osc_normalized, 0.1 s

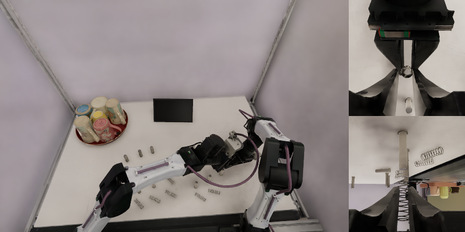R 262 -277 90, -19 47 -86, -94 -35 1, 14. L 259 -262 130, 29 -77 -57, -93 -36 0, 22. Camera -105 -46 859, 66 -1 -75, -5 -100 -3

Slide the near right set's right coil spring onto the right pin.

[0.000, 0.000, 0.000, 0.000, 0.000, 0.000, 1.00, -0.002, 0.000, -0.001, 0.000, 0.000, 0.000, 0.70]
